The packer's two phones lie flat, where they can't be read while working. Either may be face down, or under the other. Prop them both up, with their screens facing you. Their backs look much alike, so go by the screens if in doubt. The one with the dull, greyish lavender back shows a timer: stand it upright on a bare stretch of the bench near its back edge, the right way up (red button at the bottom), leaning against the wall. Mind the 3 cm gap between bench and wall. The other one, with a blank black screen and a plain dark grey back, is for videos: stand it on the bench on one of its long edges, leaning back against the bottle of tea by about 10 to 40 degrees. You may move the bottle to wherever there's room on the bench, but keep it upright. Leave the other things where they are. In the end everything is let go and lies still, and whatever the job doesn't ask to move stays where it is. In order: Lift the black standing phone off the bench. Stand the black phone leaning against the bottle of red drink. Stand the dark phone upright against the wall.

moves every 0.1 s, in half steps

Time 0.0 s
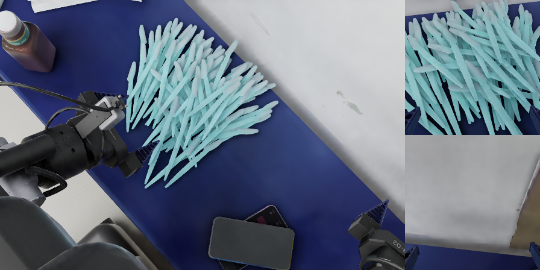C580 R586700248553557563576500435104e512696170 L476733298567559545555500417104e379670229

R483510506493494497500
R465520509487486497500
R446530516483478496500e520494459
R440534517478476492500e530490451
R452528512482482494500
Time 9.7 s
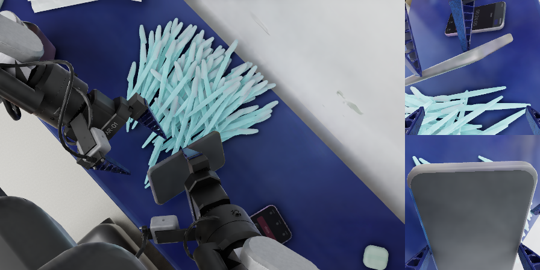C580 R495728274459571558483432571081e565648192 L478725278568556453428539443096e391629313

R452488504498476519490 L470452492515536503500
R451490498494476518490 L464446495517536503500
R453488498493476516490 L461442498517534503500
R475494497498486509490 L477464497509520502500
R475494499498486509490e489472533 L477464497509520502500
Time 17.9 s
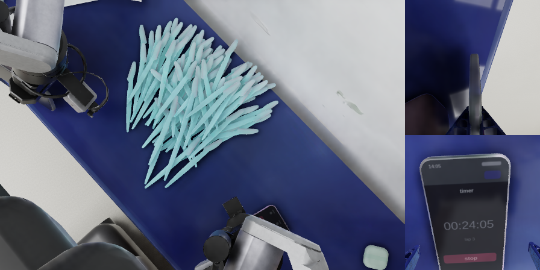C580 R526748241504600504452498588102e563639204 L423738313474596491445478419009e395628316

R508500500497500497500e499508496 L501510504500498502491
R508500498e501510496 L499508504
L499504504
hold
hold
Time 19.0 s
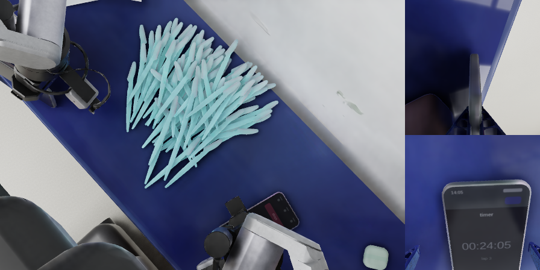C580 R527750241505600503452500588102e563642203 L423740315473596492446478419009e396629316

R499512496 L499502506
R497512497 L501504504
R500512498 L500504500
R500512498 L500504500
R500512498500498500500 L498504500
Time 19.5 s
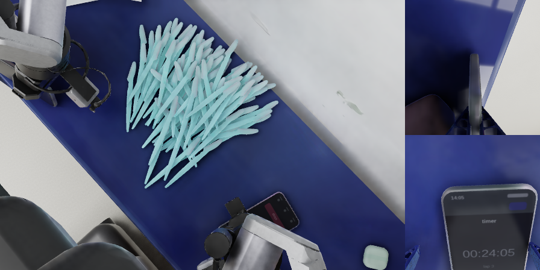C580 R527753241505600504452499588102e562643203 L423740316473596492446478419009e396630317

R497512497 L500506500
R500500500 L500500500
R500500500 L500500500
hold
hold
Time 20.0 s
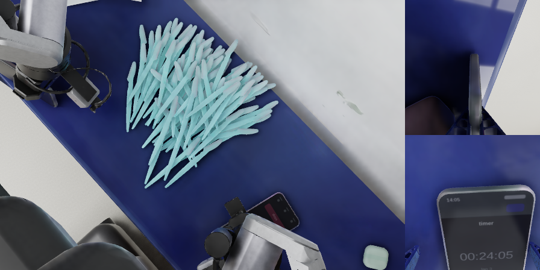C580 R527753241505600503452500587102e562644204 L423741316473596491446477419009e396631317

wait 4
R501502504
R504502507502500498500
R504502509
R504504509
R504504509500498498500
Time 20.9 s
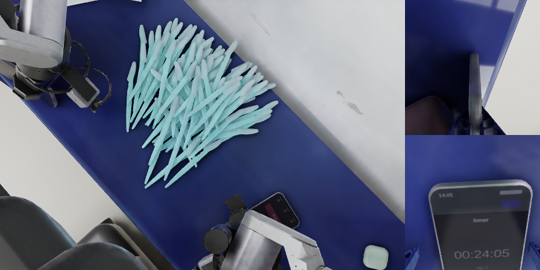C580 R528754243506600504451500587102e561644205 L423741316473596491446477419009e396631317

R502502510
R504500509
R506500511502498498500
R502500512
R501500506 L500504500
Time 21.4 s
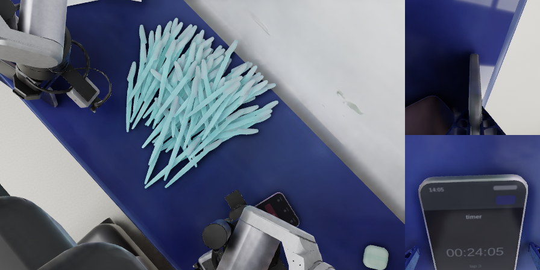C580 R528755245508600504450500587102e560645206 L423741316473596491446478419009e396631317

L500504500
L500506500
R500500500 L500500500
hold
R500498500 L500498500
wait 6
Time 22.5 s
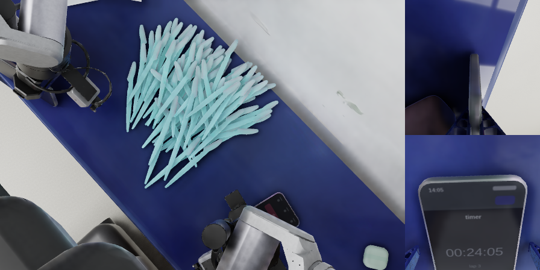C580 R528755245508600505450500587102e560645206 L423741316473596491446478419009e396631317

hold
R500500500500500500460 L500500498500500500531
R500500500500500500460 L500500500500500500531
R500500500500500500471 L500502500500500500524
R500500500500500500483 L500502500500500500506
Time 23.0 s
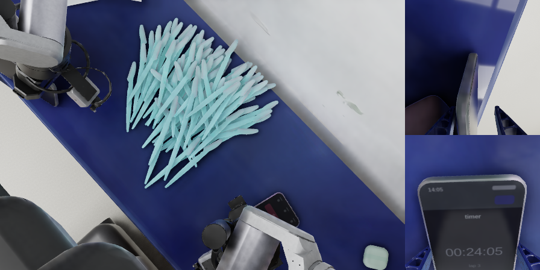C580 R528755245508600505450500587078e561644206 L423741316473596491446478419039e396630317

R500500500500500500483
R500500500500500500483
hold
R500474500 L504484501
R500448500 L509466502
R498442519509512504490 L518444508
R496448528518524506490 L522432508
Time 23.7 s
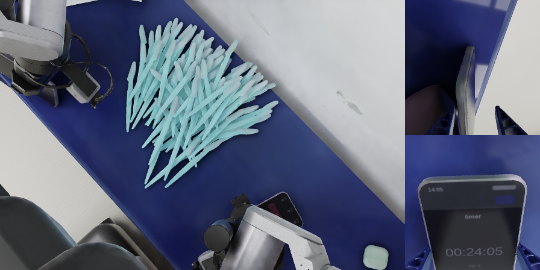C580 R529746246507599507456496590078e563640204 L425733316473596491447477419040e396626317

R496464529520526508490 L524428509
R492476528520526508490 L522430510
R494488518513518505490 L516456507
R494492518514518507490e506524472 L507486505
R497490525518526508490e507530466
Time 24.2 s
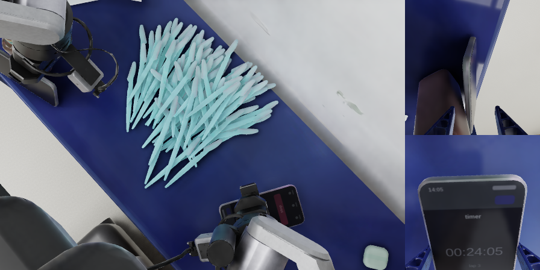C580 R528741252504597522477480595078e565641198 L429722318473596491446478419040e396620316

R493488526521530510490
R492488528522528510490
R494490528521530510490
R494492528521530510490
R494492530520528508490
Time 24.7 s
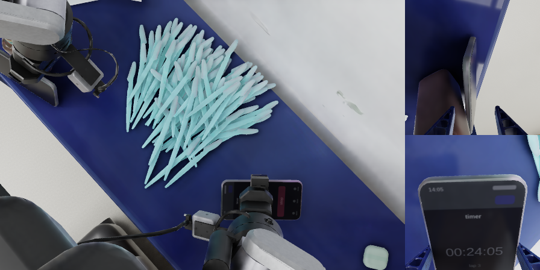C580 R528738259506592539506460592078e565649192 L429722318473596491446478419040e396620316

R491494526521528510490
R492492528522530510490
R493494526521530510490 Le507490503
R492494528521528510490 Le507490503
R496494528520530508490
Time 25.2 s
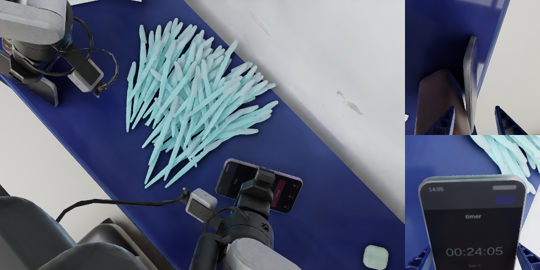C580 R527737266511584553531447579078e562658189 L429722318473596492446478419040e397619316

R498494527521530510490
R496494528521530510490
R500494527520530508490e469550490
R500494527521530510490e465550489
R503496524521532512490
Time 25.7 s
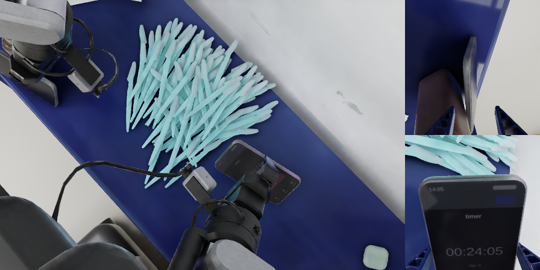C580 R527735273522573565557437552078e554670187 L429722318473596491446478419040e397619316

R503496524521530510490
R505496523521530510490
R507494523521530510490
R509494523521530510490
R509494523521530512490
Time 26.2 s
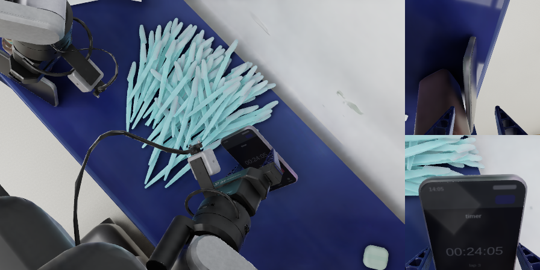C580 R528733280534562570574436521078e546679186 L429722318473596491446478419040e397618316

R512494520521528512490
R514492519521528512490
R516494517521528512490
R518492517521528512490
R522494516521528512490
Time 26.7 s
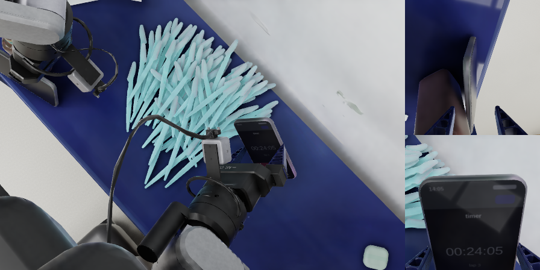C580 R532731284546553571582443489078e538685187 L429722318473596491446478419040e397618316

R524492515523528513490
R529492512521528514490
R531490510521526514490
R537488509524526515490
R540490506524526515490 Le507492503
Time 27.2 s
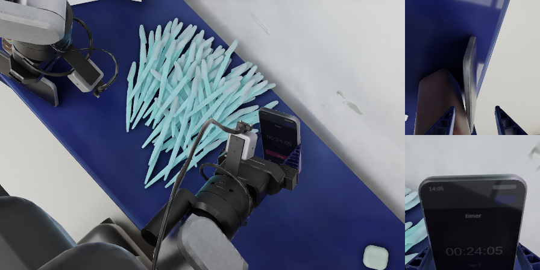C580 R539728287556546569582459461078e533688186 L429722318473596491446478419040e397618316

R546488505524524515490 Le507492503
R547490502524522517490
R553490501526524517490
R555492500526524515490
R556498502524524515490
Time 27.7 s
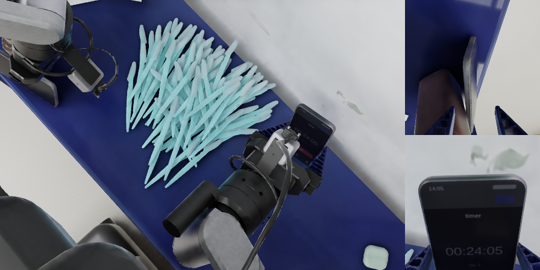C580 R553725288565538566574486434078e532689184 L429722318473596491446478419040e397617316

R554502505522522516490
R533502503514514509490
R522512506507506503490
R517522511502502502490
R520522508502504502490
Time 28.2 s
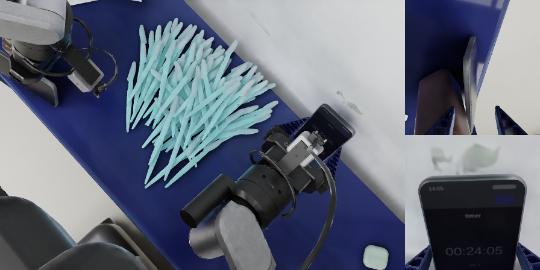C580 R560729289568537563569497427078e531689184 L429722318473596491446478419040e397617316

R515516511
R512512510
R512508508502502500490e511492512
R509506506e511492512
R507508505
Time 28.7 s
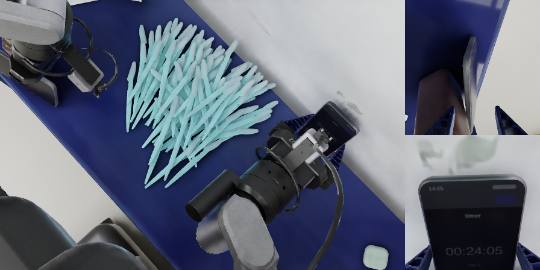C580 R563732291569536562567499426078e532688187 L429722318473596491446478419040e397617316

R507508503500500502490
R505508505
R507504505502502500490
R507502503
R503498503
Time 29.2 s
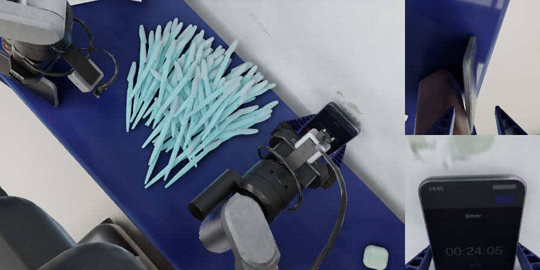C580 R564734291569537562567500426078e532688187 L429722318473596491446478419040e397617316

R501498504
R501496504
R500496502
R500496502
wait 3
R500502502
R500506500
R502508500
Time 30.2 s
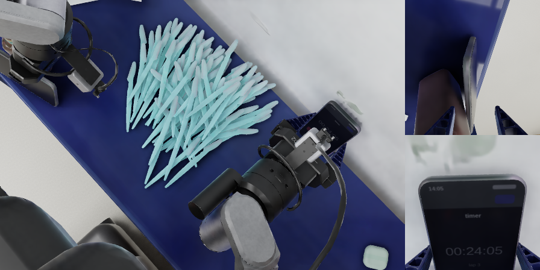C580 R564734292570536562567500426078e532688188 L429722318473596491446478419040e397617316

R500510498
R500510498
R500510498
R498510498e509494504
R497512497e511492506
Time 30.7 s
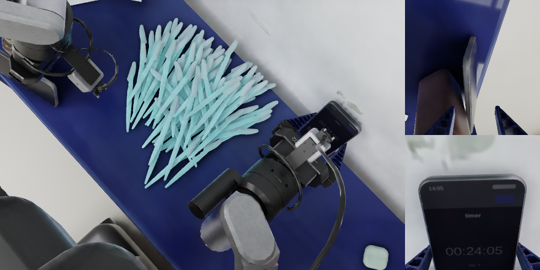C580 R565734292570535562566500425078e532688189 L429722318473596491446478419040e397617316

R500500500500500500490
hold
hold
hold
hold
R500502500500500500519
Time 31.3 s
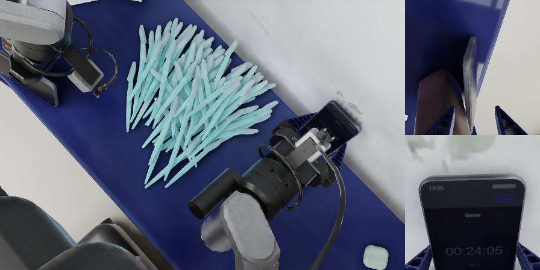C580 R565734292570535562566500425078e533687189 L429722318473596491446478419040e397617316

R500502500500500500519
R500502500500500500514
hold
hold
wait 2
R480488482
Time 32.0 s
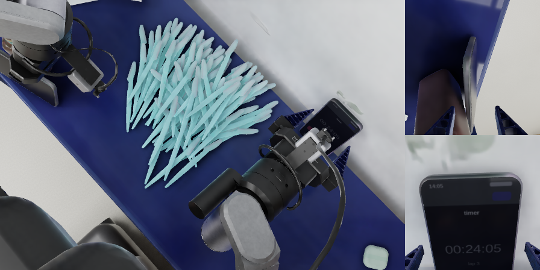C580 R564734292570535562566500425095e533687188 L429722318473596491446478419040e397617316

R460474466
R460476468
R468480474
R472482475
R475486477
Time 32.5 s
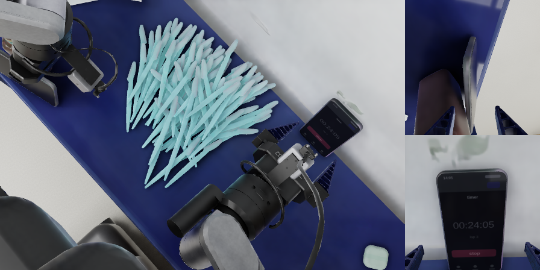C580 R556728285570535562566500425095e532689183 L429722318473596491446478419040e397617316

R480488482
R485490485
R487492488
R492494490
R492494490
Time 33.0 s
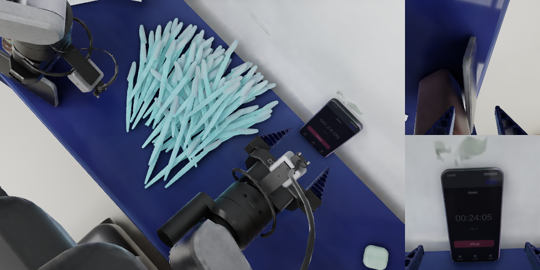C580 R552726282570535562566501425095e531689181 L429722318473596491446478419040e397617316

R492496491
R492496491
R492496491
R494496493
R497498497
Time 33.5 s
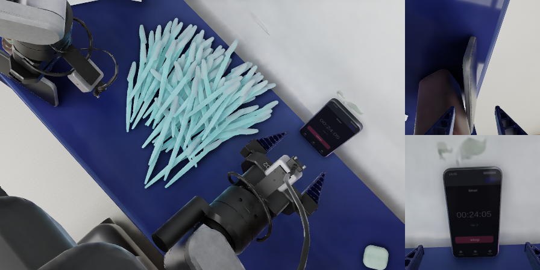C580 R550725280570535562566501425095e531690180 L429722318473596491446478419040e397617316

hold
hold
hold
hold
hold
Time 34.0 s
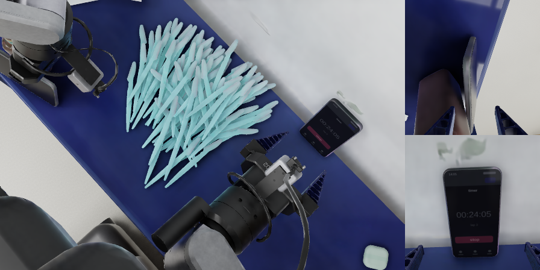C580 R550725280570535562566501425095e531690180 L429722318473596491446478419040e397617316

hold
hold
hold
hold
hold
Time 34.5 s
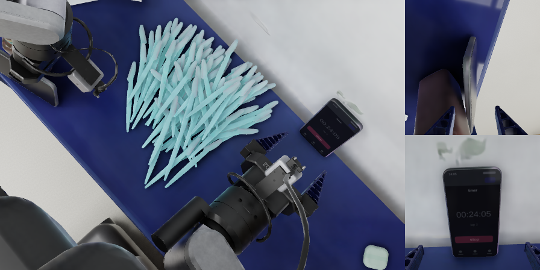C580 R550725280570535562566501425095e531690180 L429722318473596491446478419040e397617316

hold
hold
hold
hold
hold
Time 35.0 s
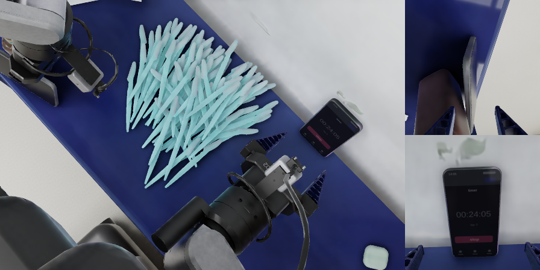C580 R550725280570535562566500425095e531690180 L429722318473596491446478419040e397617316

done
